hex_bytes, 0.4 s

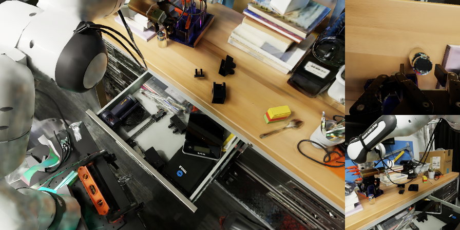R -50 641 723, 3 100 1, -80 2 60, 56. Camera 1052, -1 88 47, 100 2 0

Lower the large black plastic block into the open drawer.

9672E177F7F080A5292E9
